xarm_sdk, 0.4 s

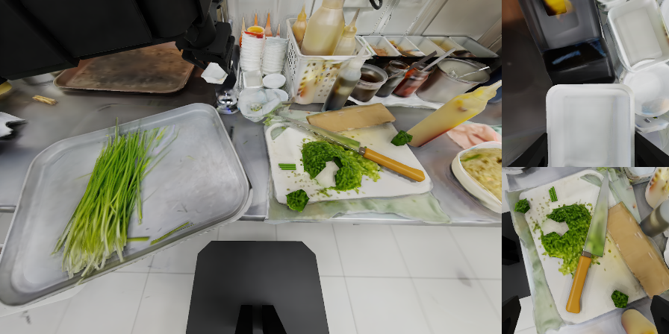R 419 -308 257, 17 55 -82, 96 -29 0, 99. L 637 115 121, 41 -10 -90, -27 -96 -1, 59. Base. Camera 218 27 340, 50 0 -86, 0 -100 0
right.set_servo_cartesian([419.3, -307.7, 257.1, 179.9, -35.1, 73.2])
right.set_gripper_position(844)
left.set_servo_cartesian([636.9, 115.1, 120.7, -179.3, -25.2, -16.0])
left.set_gripper_position(503)
base.move(0.0, 0.0, 0.0)

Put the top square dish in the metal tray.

right.set_servo_cartesian([419.3, -307.5, 257.1, 179.9, -35.1, 73.3])
left.set_servo_cartesian([608.2, 146.1, 108.2, -179.0, -25.3, -22.3])
left.set_gripper_position(458)
